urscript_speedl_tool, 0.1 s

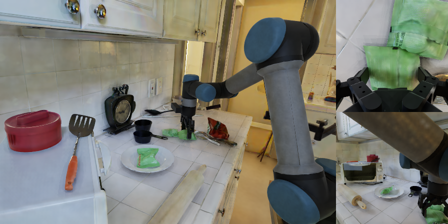R 120 444 1014, 1 100 0, -24 0 97, 85. Camera 461, 2 31 95, 100 -6 0

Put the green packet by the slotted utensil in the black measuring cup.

speedl(in_tool([0.000, 0.000, 0.000, 0.00, 0.00, 0.00]), a=5)
rq_move(13)
